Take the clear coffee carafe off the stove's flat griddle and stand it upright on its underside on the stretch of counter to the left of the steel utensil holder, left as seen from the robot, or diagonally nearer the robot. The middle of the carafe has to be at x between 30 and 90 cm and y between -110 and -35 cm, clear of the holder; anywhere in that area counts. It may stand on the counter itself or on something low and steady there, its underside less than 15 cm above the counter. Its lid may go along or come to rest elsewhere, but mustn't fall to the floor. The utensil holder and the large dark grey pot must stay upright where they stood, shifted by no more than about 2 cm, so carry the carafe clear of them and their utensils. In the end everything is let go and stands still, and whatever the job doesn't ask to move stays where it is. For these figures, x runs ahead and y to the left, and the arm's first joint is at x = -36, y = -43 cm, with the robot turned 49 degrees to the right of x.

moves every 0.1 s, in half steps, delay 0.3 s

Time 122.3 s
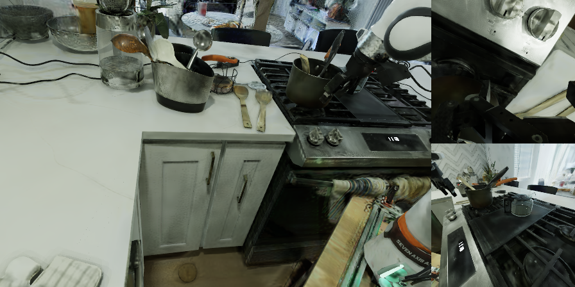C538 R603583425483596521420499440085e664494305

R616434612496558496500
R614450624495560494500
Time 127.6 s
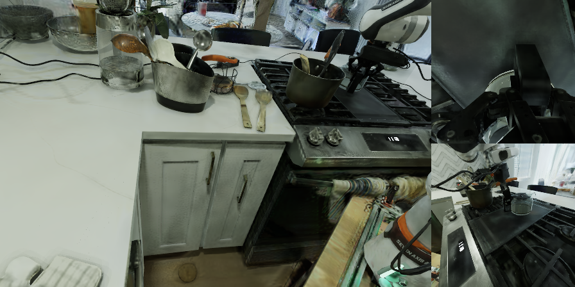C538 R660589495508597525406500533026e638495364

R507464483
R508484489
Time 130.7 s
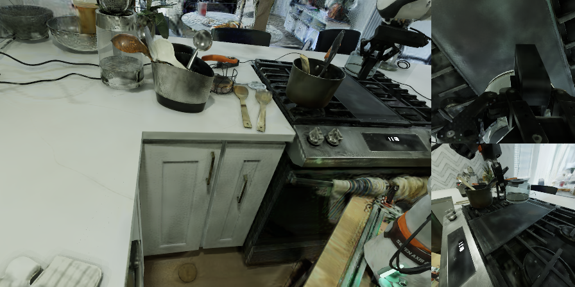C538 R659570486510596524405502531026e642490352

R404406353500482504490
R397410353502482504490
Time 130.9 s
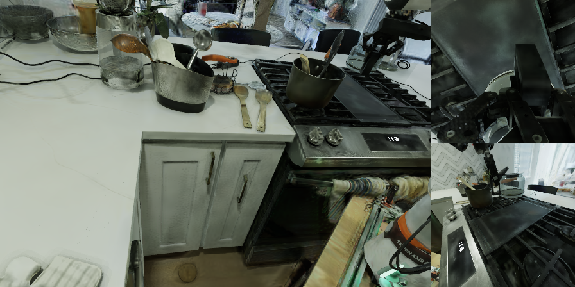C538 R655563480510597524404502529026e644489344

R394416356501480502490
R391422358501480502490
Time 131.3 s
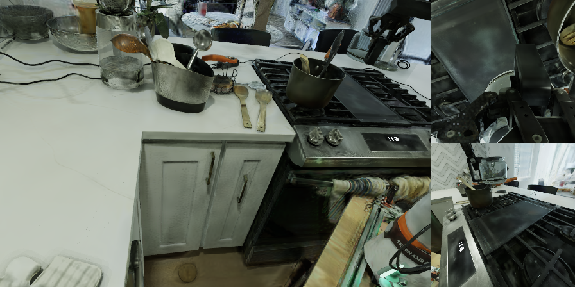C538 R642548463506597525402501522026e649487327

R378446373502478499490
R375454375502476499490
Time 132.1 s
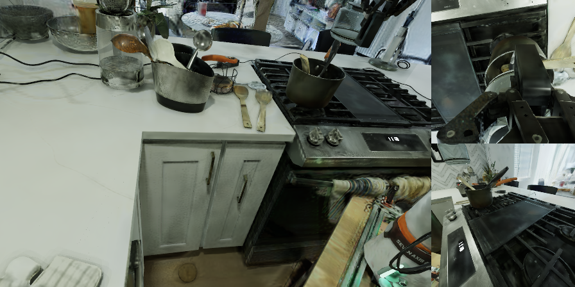C538 R605528429502596527400502500026e656492306

R355518389496474502490
R355526394496474502490
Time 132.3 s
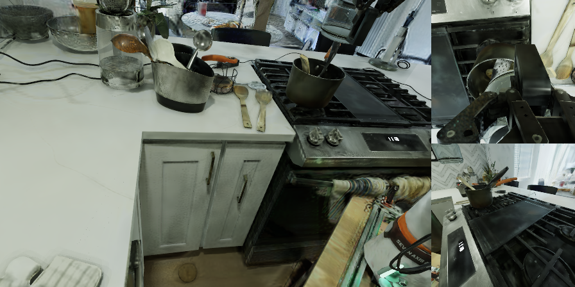C538 R595526421500596527400501494026e657492305

R355534398496474502490
R353542404496474502490
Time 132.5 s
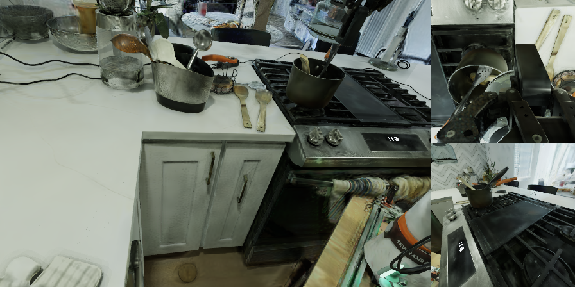C538 R584526413498596527401501487026e657493304

R348550411496474502490
R344556417499472503490
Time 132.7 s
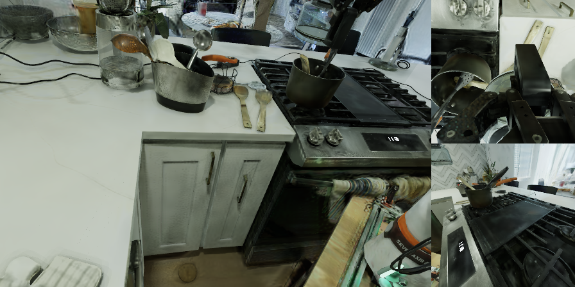C538 R573527405496596527402501481026e657493304

R343562420497472504490
R342566422497474504490
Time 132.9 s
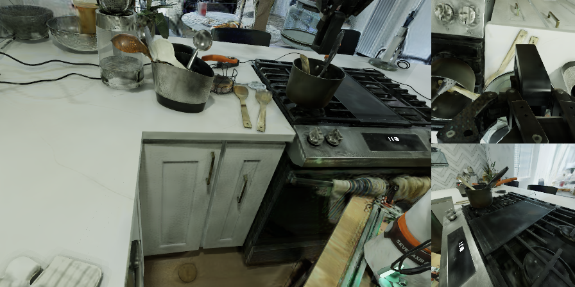C538 R563529397495596526403502475026e656492305

R344570426497474504490
R343570429496474502490
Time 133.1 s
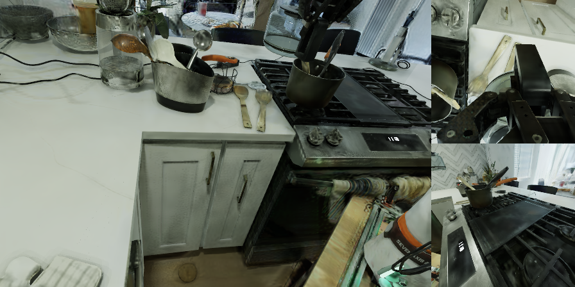C538 R552533391493596526405502468026e654491307

R341572432496474502490
R340574435496474502490
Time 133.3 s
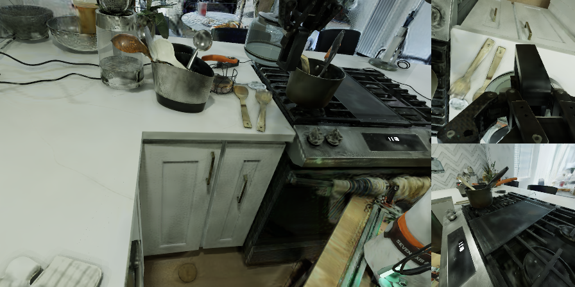C538 R542538385492596526408502462026e651490309

R338576440496474502490
R338578445498474501490
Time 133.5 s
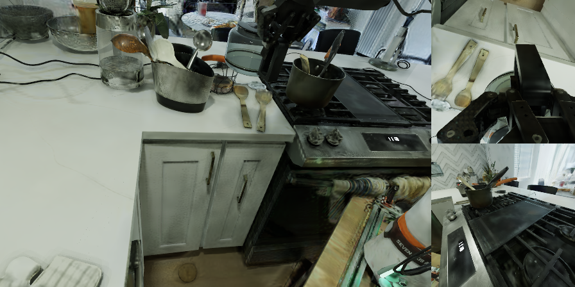C538 R531543379490596525410502456026e647489312

R338580449498476501490
R334582451498476501490
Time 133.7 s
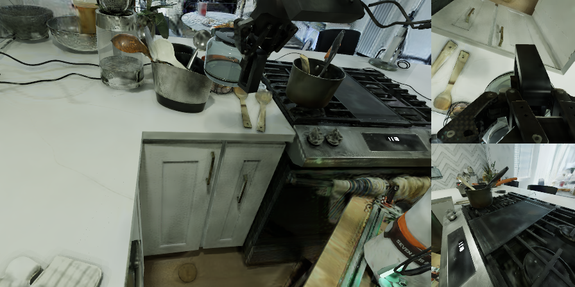C538 R520549374488596524413501450026e641488316

R334584454496476502490
R331584453496476502490
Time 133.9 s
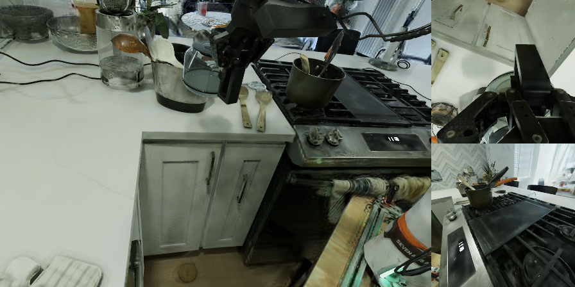C538 R510554370487596523417502445026e635488322

R330586456495478503490
R329586454495478503490
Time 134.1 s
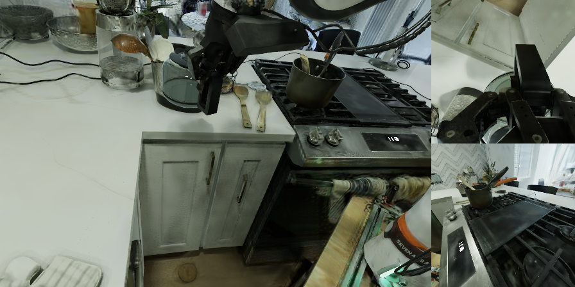C538 R499561366486596523420502440026e627489327

R335584457495480503490
R343582458495480503490
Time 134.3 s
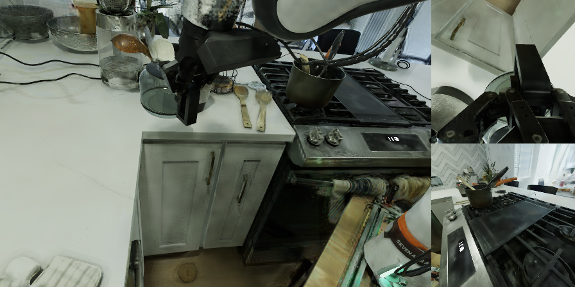C538 R489567363484596522423502436026e618491334

R361578464496482502490
R379574469496484502490
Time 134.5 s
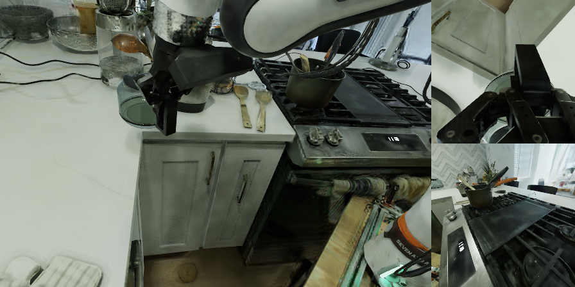C538 R478573360483596521427502432026e608495340

R405568476496486502490
R428562480498486501490
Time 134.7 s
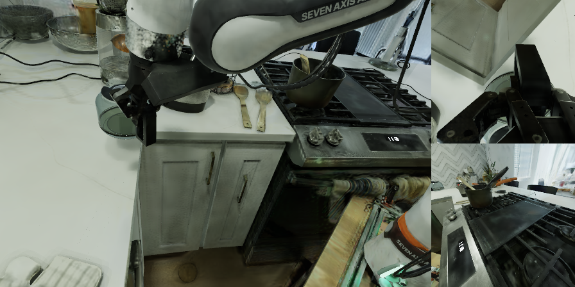C538 R468580357482596520430502428026e599500344

R453550488498488501490
R469542491499490503490
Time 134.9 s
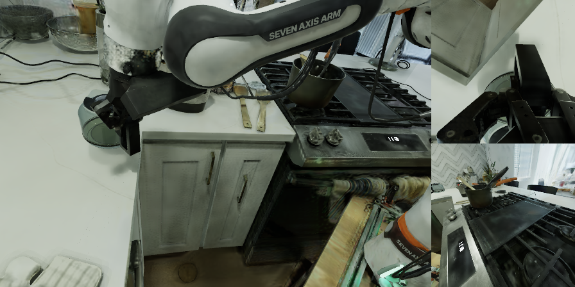C538 R460586355482597518433501426026e592506346

R481530494501492502490
R487524496501492502490
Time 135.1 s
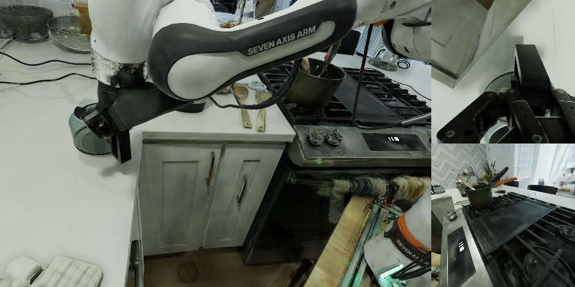C538 R456591354482597517434501425026e587510347

R490516494501494502490
R491512491501494502490
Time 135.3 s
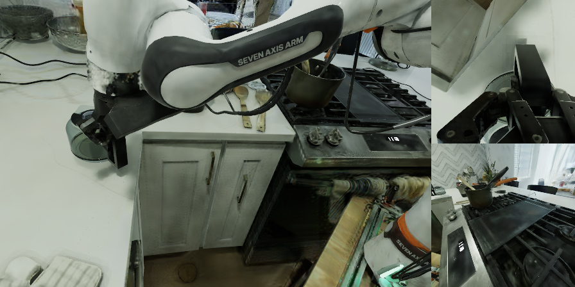C538 R454595354482597517435501424026e585513348

R491508491501494502490
R491506491501494502490
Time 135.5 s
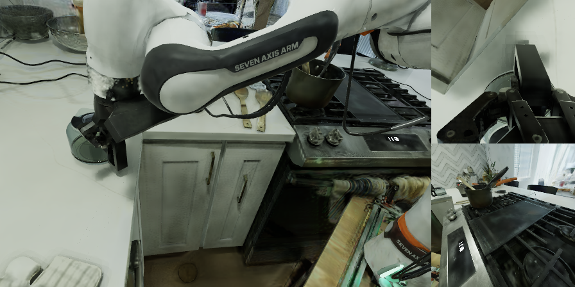C538 R454597354482597517435501424026e585513348

R491504491502494504490
R492502493502494504490
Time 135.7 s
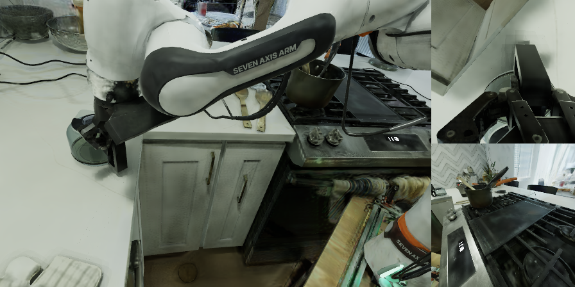C538 R454598354482597517435501424026e584514348

R494500492502494504490
R496500491
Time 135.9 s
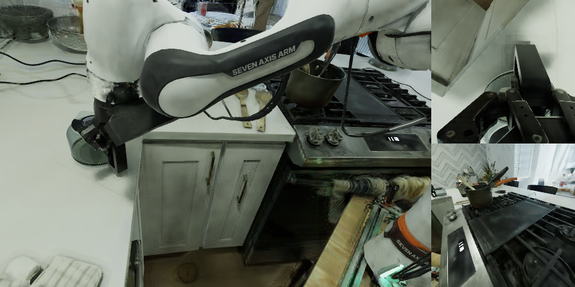C538 R453598354482597517435501424026e584514348

R496500491
R498502492
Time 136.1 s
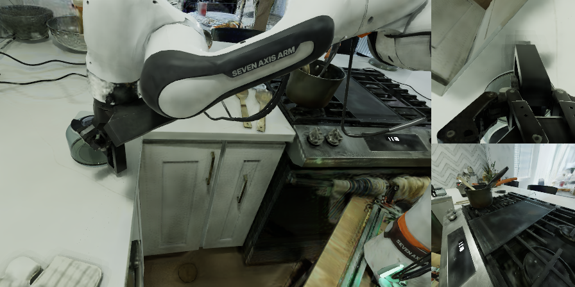C538 R453598354482597517435501424026e584514348

R500502496
hold
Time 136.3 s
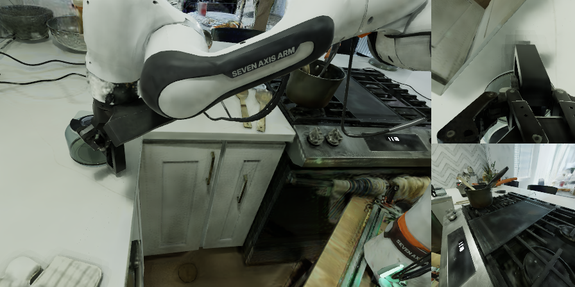C538 R453598354481597517435500424026e584514348

R505502502
R505500502
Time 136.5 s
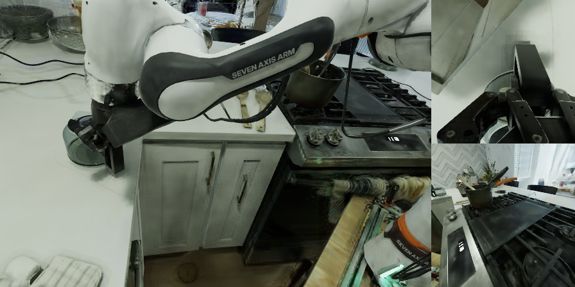C538 R452598353480597517436500423026e584514348

R505498502
R504496500
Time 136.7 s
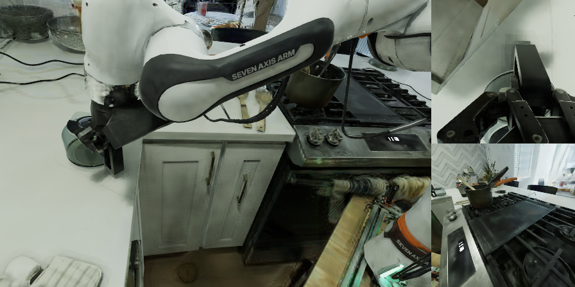C538 R452598353480597517437500423026e584514348

R504496500
R503496501
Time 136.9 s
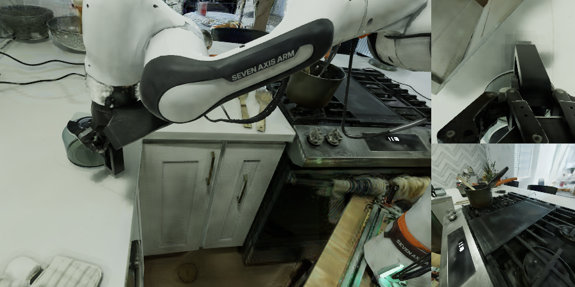C538 R452599353480597517437500422026e584514348

R504496500
R504496500
R504498500
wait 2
